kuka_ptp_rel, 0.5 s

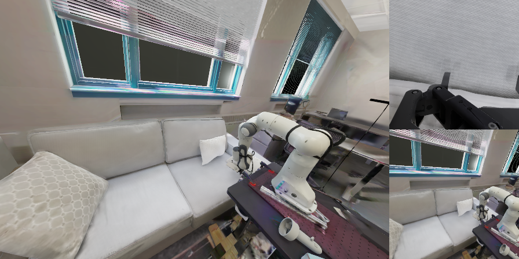R joints 3 86 -22 -101 -22 184 107, 418 -228 14, -7 -34 -94, 99 7 -10, 100. Camera -106 819 946, 73 -53 -44, -53 -84 14

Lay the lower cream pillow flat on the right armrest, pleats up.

PTP_REL {A1 -0.36, A2 2.00, A3 0.21, A4 2.31, A5 0.56, A6 -0.23, A7 0.49}
GRIP(99.7)
